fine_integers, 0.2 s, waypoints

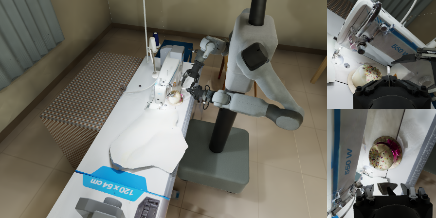R 311 43 150, 33 41 -85, -87 -23 -44, 64. L 305 60 142, 81 -48 -35, -15 -73 67, 5. Camera 171 1116 1068, 18 -66 -73, -96 -27 0
31072,4338,14974,-21123,15014,-394,6412,30467,6018,14206,21050,2735,11679,483

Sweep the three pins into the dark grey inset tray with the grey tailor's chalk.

30493,1371,16773,-21080,14975,-481,6625,30065,7794,14619,21086,2918,11793,0
